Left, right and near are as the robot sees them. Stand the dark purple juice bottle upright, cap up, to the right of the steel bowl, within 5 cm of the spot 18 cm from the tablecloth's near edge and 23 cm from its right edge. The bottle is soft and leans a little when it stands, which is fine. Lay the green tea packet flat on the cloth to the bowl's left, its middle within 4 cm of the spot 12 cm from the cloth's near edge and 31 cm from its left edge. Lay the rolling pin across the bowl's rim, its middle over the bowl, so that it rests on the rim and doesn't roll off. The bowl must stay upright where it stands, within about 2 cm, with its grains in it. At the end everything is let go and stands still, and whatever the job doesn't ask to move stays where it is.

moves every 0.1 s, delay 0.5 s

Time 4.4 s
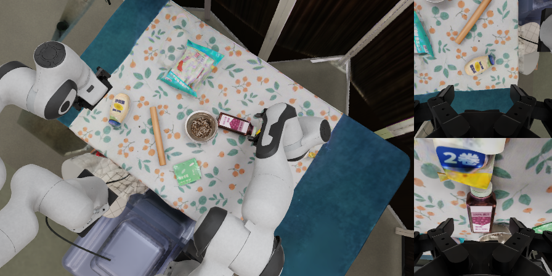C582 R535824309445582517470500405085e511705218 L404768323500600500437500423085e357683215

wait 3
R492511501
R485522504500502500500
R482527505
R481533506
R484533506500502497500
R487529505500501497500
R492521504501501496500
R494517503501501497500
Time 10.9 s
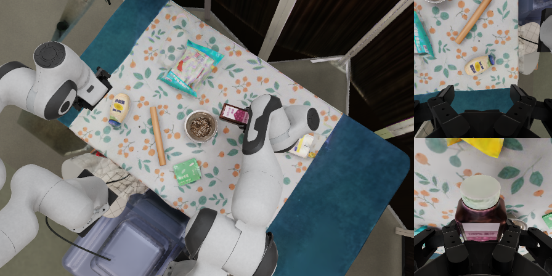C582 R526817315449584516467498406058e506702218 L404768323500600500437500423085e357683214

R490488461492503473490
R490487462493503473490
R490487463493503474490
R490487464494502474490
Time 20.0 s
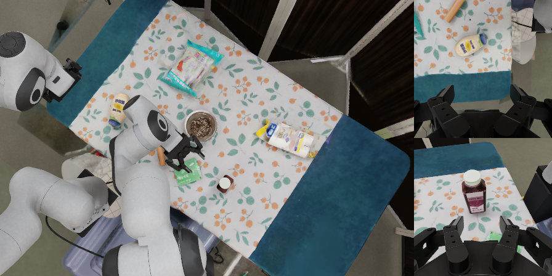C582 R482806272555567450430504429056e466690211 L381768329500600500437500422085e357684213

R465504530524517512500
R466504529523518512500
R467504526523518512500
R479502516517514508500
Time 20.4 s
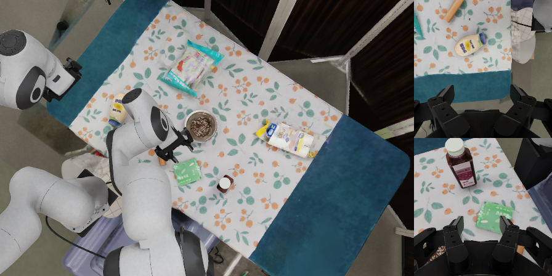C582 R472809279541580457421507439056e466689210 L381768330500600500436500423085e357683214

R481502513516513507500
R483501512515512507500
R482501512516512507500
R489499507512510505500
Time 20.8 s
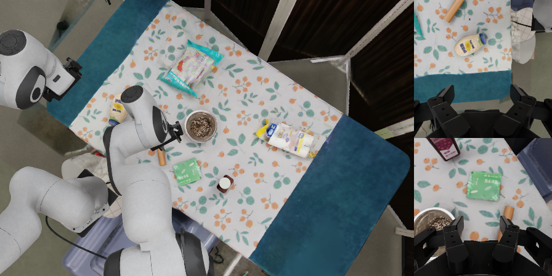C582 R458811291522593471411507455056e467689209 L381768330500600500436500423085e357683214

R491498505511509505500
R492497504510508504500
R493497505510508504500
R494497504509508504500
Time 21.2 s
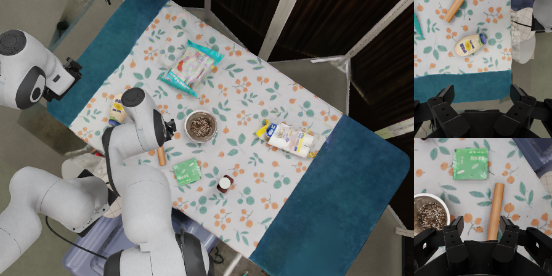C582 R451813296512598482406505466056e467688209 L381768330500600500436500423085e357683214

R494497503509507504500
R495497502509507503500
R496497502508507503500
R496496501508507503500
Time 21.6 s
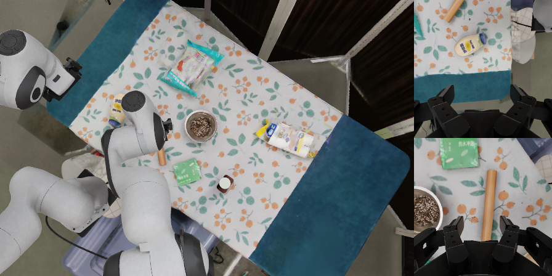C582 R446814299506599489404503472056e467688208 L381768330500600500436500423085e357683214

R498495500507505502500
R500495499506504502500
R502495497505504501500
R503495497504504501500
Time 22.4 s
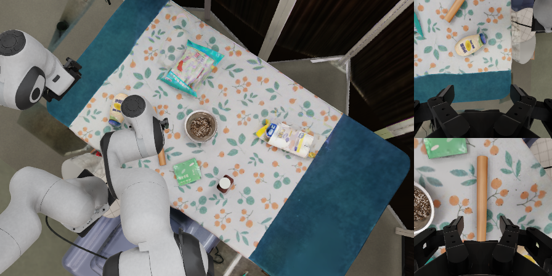C582 R442815303501600496403500477056e466688208 L381768330500600500437500423085e357683214

R502498497
hold
hold
R499502502
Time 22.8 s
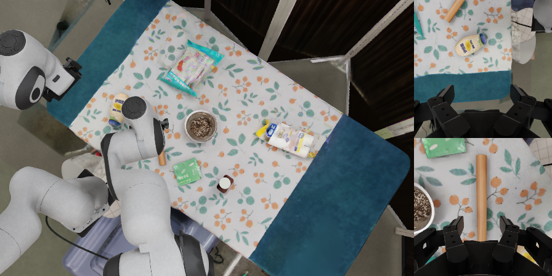C582 R442815303500600498402500479056e467688208 L381768330500600500437500423085e357683214

R499502502
R500502502
R500502502
R500502502
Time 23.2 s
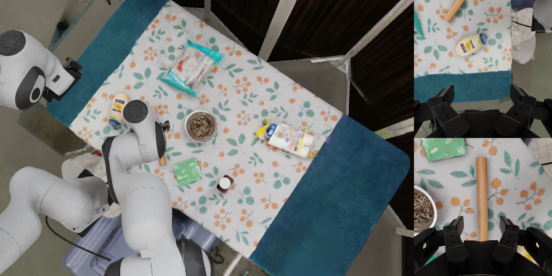C582 R443813301500600500402500481056e468686205 L381768330500600500437500423085e357683214

R500502502
R500502502
R500501502
R499516503
R499531503500499499500
R499545503
R499540502
R499541502500498499500
R500536503
R500533504
R500527504
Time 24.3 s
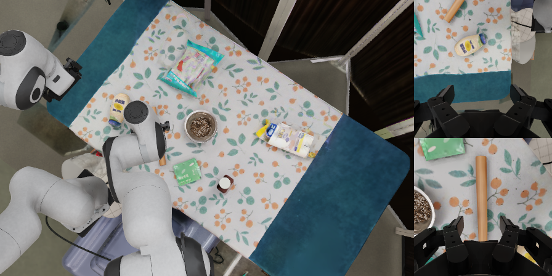C582 R443815301499600500402499481056e467687206 L381768330500600500437500423085e357683214

R500523504501497499500
R500519505501497498500
R500516506501497498500
R500513506501497498500
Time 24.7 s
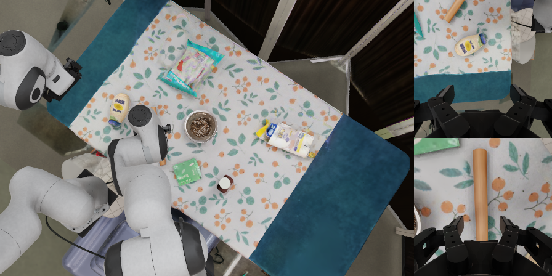C582 R442829301499600499402499481056e466692214 L381768330500600500437500423085e357684214

R500512507501498498500
R501511507501498498500
R501511507501498498500
R501511506501497498500
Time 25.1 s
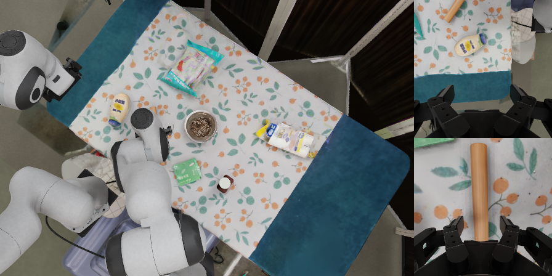C582 R442836300499600499402498481056e465695218 L381768330500600500437500423085e357684214

R501508506501497498500
R501505506501497498500
R501503507501497498500
R501501507501497498500
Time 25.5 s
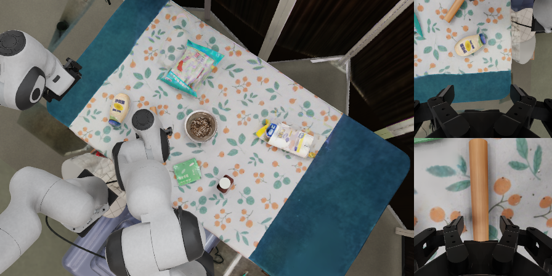C582 R442839300498600499402498481056e465697220 L381768330500600500437500423085e357684214

R501501506
R501501504
R501501501
hold
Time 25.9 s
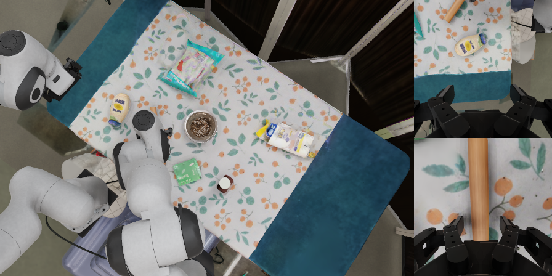C582 R442842300498600499402498481056e465698221 L381768330500600500437500423085e357684214

hold
hold
hold
hold
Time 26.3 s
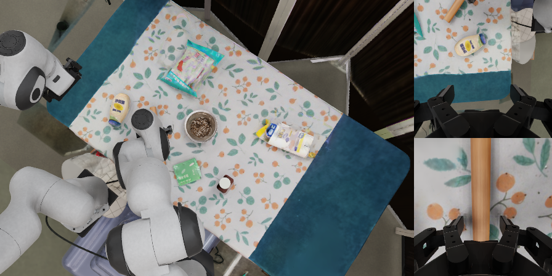C582 R442842302500600500402500479056e464699222 L381768330500600500437500423085e357684214

R501499499500501500460
R500499499500501500460
R500499499500501500460
R500499499500501500460
R500499499500501500464
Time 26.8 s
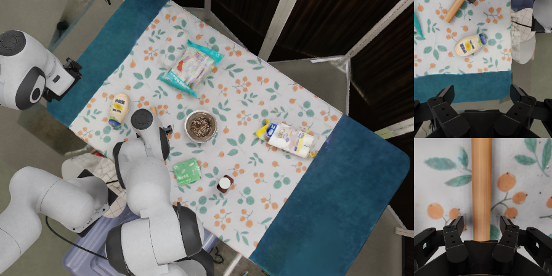C582 R442842302500600500402500478056e464699222 L381768330500600500437500423085e357684214

R500499499500501500473
R500499499500500500475
R500499499500500500475
R500499499500500500475
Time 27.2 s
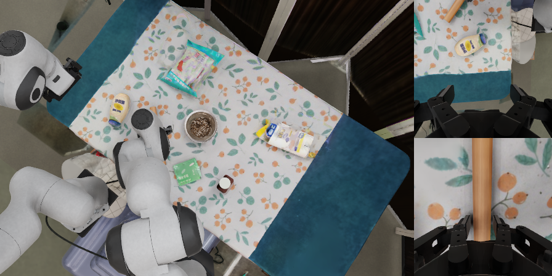C582 R443842302500600500402500478031e464699222 L381768330500600500437500423085e357684214

hold
hold
hold
hold
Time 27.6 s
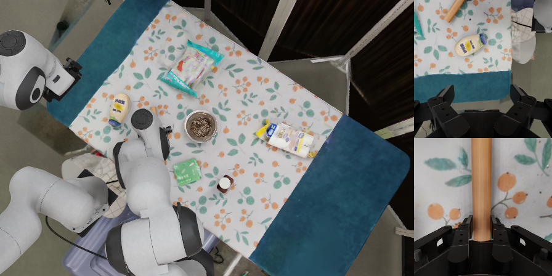C582 R442842302500600500402500479025e464699221 L381768330500600500437500423085e357684214

R500478499
R500456499
R506441499
R512432498
R526444498
R538460498
R538479496
R542492497497498501490
R543498499497497502490
R543499500497497502490
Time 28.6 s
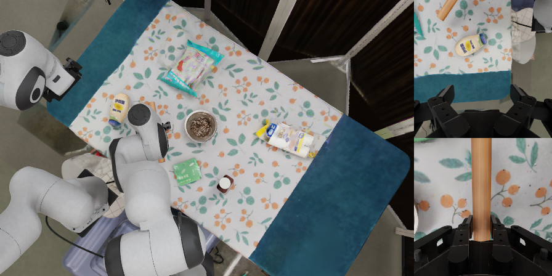C582 R443829305501600502402501480025e466694216 L381768330500600500437500423085e357684214

R545499502498497502490
R546499504498498502490
R544499505498498503490
R543499507498497503490
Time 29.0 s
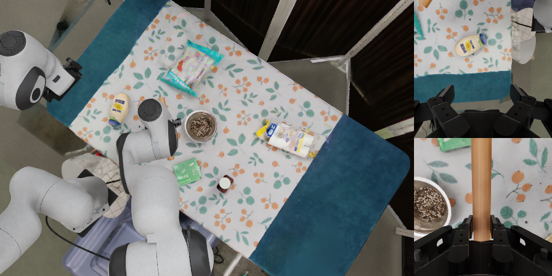C582 R455821306502600502402502481025e470690211 L381768330500600500437500423085e357684214

R541500509498497503490
R537501510498497503490
R525502509498498504490
R515511508498498504490
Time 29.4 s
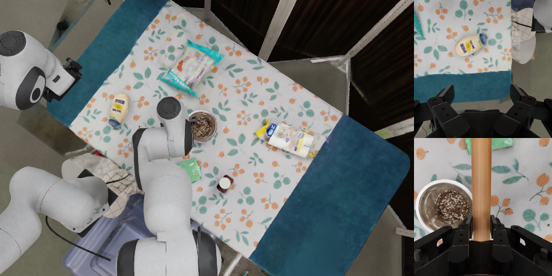C582 R469821308503600502402503481025e474690212 L381768330500600500437500423085e357684214

R507517507498497504490
R503521506498497503490
R501521507498497503490
R500519508499498503490
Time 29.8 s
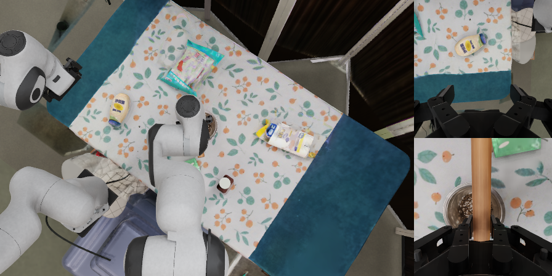C582 R483820309503600502402504481025e477690212 L381768330500600500437500423085e357684214

R500517509500498503490
R500515510501498503490
R500514510502498503490
R500514509502498503490
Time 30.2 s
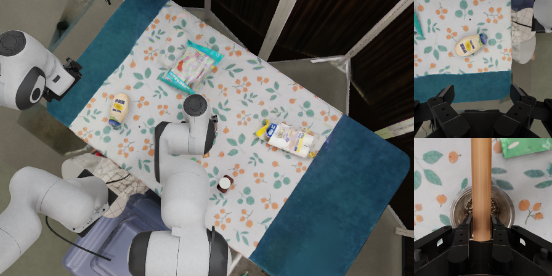C582 R486824309503600500402503481025e479692214 L381768330500600500437500423085e357684214

R500513509501498503490
R500510508501498503490
R500507509501498503490
R500505509502498503490
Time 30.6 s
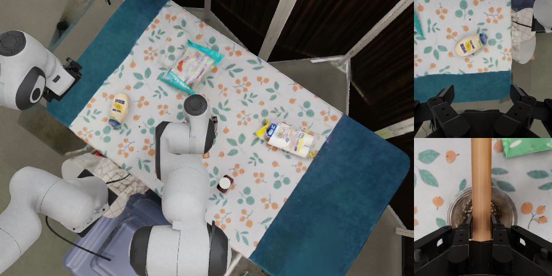C582 R486827309503600498402502481025e479693217 L381768330500600500437500423085e357684214

R500504509502498503490
R500504509501498503490
R500504508501498503490
R501504507501498503490
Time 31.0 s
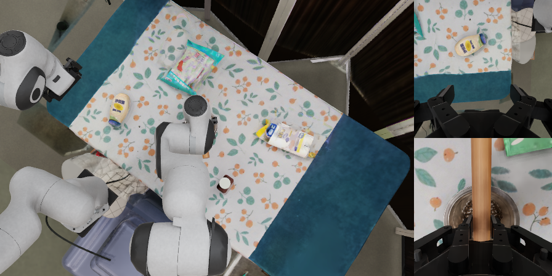C582 R486830309503600498402502481025e479695218 L381768330500600500437500423085e357684214

R500503505
R499502503
R498501501
R497501500
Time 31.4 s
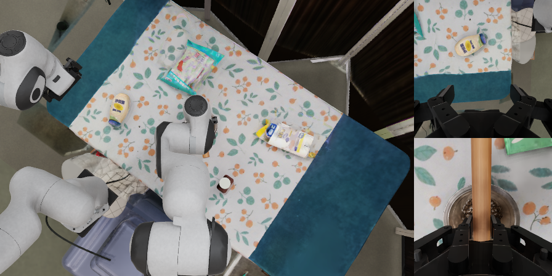C582 R486830309502600499402502481025e479695218 L381768330500600500437500423085e357684214

R498501499
R498501499
hold
hold
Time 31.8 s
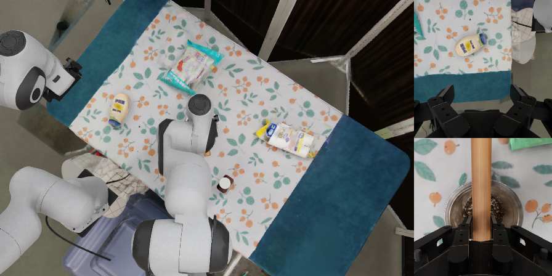C582 R487831311500600500402500479025e479696219 L381768330500600500437500423085e357684214

hold
hold
hold
hold
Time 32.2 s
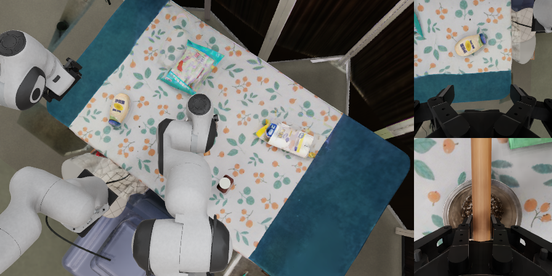C582 R486831312500600500402500479025e480696220 L381768330500600500437500423085e357684214

R500500499500500500530
R500500499500500500530
R500500499500500500530
R501499499500500500522
R501498500500501500514
R501497500500501500506
R501497500
R501497500
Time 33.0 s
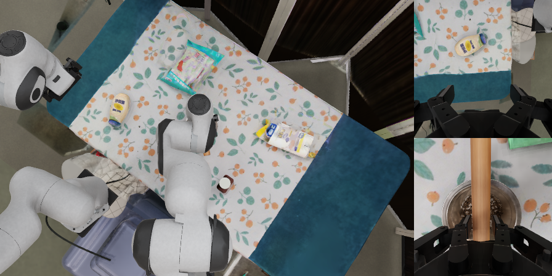C582 R486831311500600500402500479033e479696220 L381768330500600500437500423085e357684214

R501497500
R500497500
R500497500
R500497500
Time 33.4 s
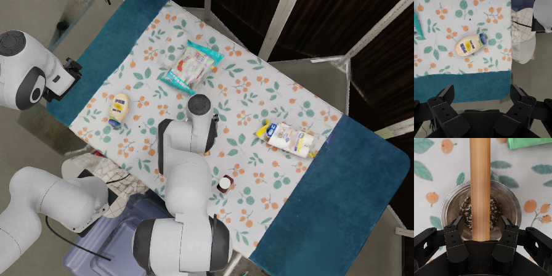C582 R486832311500600500402499479055e480696220 L381768330500600500437500423085e357684214

R500498499
R500498499
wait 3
R500500498
R500500498
R500500498
R500500498
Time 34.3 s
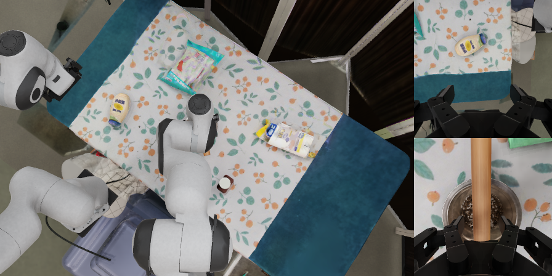C582 R486831312500600500402500479055e480696220 L381768330500600500437500423085e357684214

R500500498
R500500498
R500500498
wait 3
R500477499
R500454499
R497443490501500499485
R494441480501499499485
R491459465501499499488
R488478453
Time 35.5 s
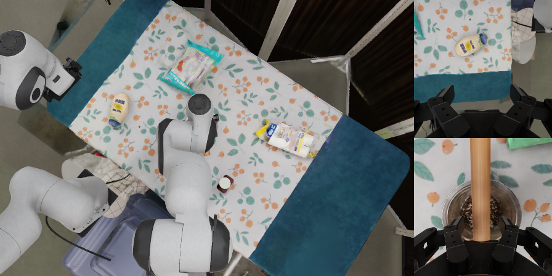C582 R486831311500600499402499479055e480696220 L381768330500600500437500423085e357684214

R487493446
R487503444
R487507447
R487508451503500499500
